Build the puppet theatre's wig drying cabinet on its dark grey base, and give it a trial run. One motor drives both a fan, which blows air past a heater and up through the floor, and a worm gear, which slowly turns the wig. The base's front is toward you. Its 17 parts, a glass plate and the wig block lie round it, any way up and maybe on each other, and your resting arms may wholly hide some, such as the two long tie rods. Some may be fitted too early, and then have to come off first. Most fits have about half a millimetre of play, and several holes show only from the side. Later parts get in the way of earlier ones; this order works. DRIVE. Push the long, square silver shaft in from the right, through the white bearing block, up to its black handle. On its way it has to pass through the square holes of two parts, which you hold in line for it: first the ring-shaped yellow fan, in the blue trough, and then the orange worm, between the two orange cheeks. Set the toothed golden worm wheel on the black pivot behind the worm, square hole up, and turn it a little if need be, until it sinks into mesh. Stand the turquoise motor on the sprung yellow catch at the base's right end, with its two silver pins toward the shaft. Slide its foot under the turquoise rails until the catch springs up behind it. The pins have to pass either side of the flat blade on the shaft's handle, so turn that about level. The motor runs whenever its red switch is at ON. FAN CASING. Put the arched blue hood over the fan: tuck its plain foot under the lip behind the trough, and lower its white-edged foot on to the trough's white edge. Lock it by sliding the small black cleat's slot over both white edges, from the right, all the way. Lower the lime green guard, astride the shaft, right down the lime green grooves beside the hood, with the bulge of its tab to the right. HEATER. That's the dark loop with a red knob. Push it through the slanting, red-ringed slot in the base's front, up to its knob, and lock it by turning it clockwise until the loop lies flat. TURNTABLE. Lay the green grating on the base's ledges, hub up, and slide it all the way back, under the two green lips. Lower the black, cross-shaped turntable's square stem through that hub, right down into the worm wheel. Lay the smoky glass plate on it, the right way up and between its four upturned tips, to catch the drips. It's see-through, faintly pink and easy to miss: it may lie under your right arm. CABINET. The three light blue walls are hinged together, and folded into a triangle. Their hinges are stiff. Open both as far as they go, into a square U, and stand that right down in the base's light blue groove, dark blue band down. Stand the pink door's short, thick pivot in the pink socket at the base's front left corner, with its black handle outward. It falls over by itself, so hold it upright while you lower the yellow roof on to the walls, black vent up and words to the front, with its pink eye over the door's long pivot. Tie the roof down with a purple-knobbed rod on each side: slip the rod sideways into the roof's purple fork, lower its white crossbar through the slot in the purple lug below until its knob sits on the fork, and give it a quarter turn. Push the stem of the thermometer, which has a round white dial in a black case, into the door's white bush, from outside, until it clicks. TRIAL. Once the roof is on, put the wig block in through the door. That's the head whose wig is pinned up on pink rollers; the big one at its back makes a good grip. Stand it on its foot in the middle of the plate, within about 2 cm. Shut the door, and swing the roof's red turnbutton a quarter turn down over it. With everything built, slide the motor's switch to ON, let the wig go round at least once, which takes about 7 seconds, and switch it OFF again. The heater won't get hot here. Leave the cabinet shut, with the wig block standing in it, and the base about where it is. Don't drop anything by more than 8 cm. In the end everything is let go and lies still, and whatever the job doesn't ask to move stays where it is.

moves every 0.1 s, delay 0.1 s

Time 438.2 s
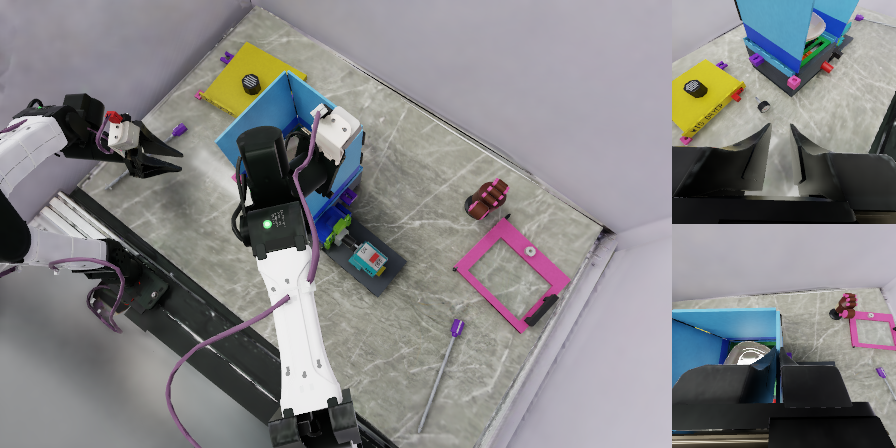C575 R508652319560541568575500434005 L419689331595531503502502400030

R500508503499499501495
R501510504
R501511505498500501496
R502513506497500502496
R502515506497500502496
R502518506496499502495
R502520506496499502495
R501522507496499502495
R500522507496499502496
R500522507496499502496
R500522506496499502496
R500522506496499502496
R499522506496499502496
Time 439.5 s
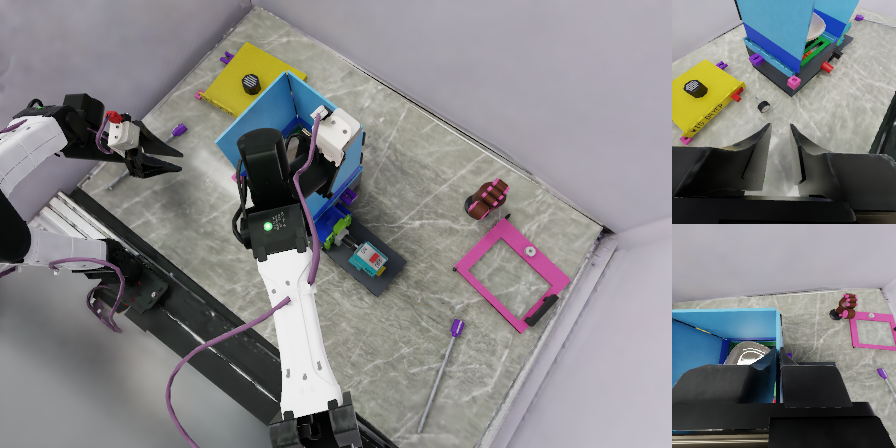C575 R508652319560540569575500434005 L419689331595531503502502400030

R499521506496499502496
R498520506496499502496
R498519505497499502496
R497516503497499501495
R498505499
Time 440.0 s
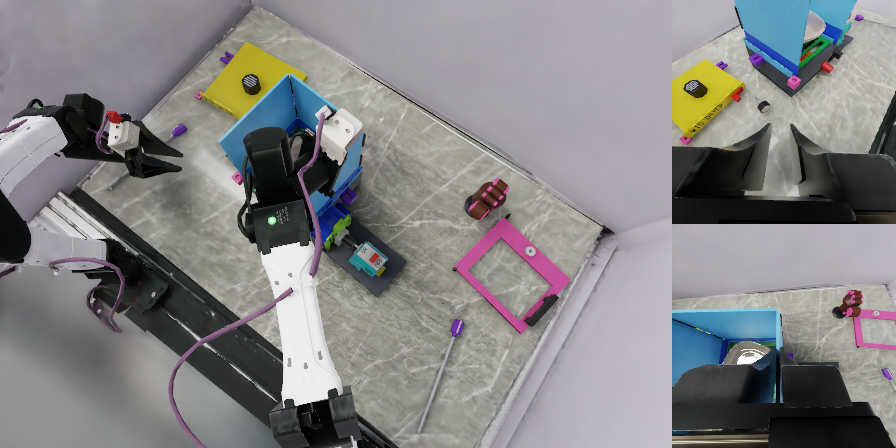C575 R509656321560542568575500434005 L419689331595531503502502400030

R499502498
R499501498
R500501497499500500535
R501501496498500500536
R502500496498500499530
R503496496
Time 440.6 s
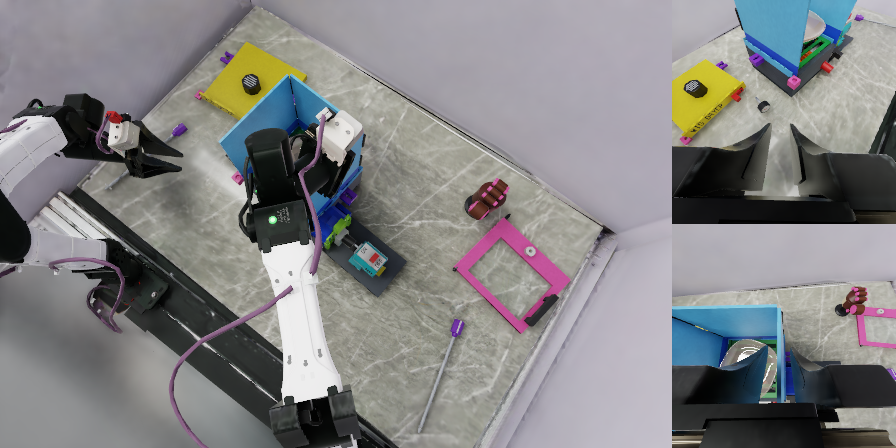C575 R508658321559544568575501434037 L419689331595531503502502400030

R504495496
R504495496499501497500
R502485492499501497500
R498475489499501497500
R498464485500502497500
R497450483502502498500
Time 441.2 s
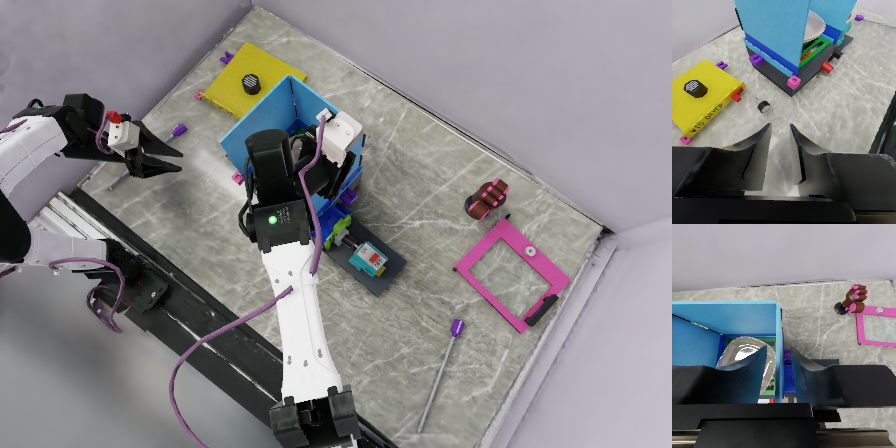C575 R508658320558546567576499435040 L419689331595531503502502400030

R507450478501502499500
R520456473498503500500
R530463470496503501500
R537464468497503503500
R544462467499502504500
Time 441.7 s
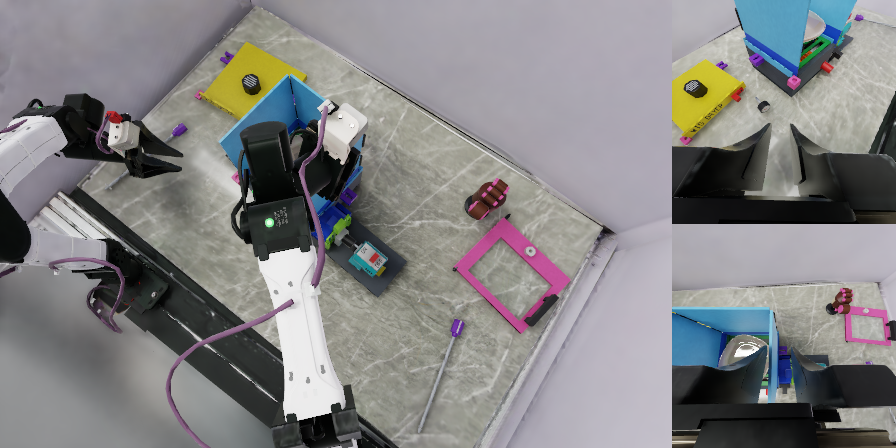C575 R511649315558549565575497434040 L419689331595531503502502400030

R544462465499501504500
R529465473501500503500
R527473474500499502500
R528480474499498502500
R534481472498498502500
